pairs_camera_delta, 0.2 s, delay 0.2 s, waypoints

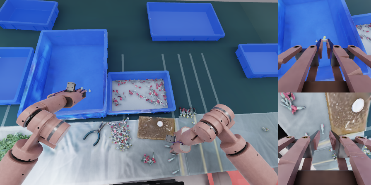R 155 246 676, -5 43 90, 28 -86 42, 25. L -269 -6 668, -2 -19 98, 99 10 4, 10. Camera 755, 6 -43 -90

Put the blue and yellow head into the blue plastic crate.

R: position x=+0 y=+1 z=+1 rotation rx=-0.2 ry=+0.0 rz=+0.0 grip=+1 | L: position x=-38 y=-1 z=+49 rotation rx=+0.2 ry=+0.5 rz=+1.3 grip=-10
